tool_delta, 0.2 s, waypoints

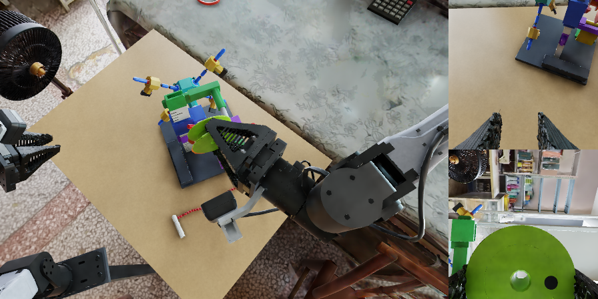R -18 360 162, -78 1 62, -3 -100 -2, 65. L -334 469 198, 57 61 55, 70 0 -72, 29. Camera 709, -2 93 37, 100 2 0

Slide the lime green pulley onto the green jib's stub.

R486479485496493509494 L500500500499500501501
